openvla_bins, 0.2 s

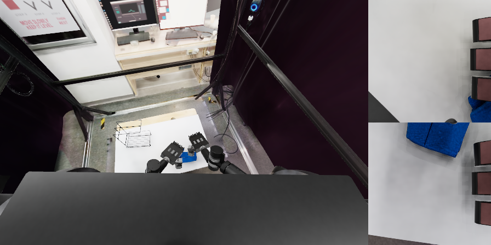R 80 228 1020, -75 32 58, 50 -30 81, 51, tips -24 92 160, -26 140 167, -31 162 143, -30 185 120. L -58 299 972, 75 48 46, 30 38 -88, 50, tips -22 -99 157, -26 -148 162, -32 -171 139, -32 -189 112. Base. Camera 1047, -1 -51 -86

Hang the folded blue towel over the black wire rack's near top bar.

127 128 128 128 128 128 110 128 128 128 128 128 128 128 128 128 128 128 128 129 132 127 128 128 128 104 128 128 128 128 128 128 128 128 128 128 128 128 128 128 128
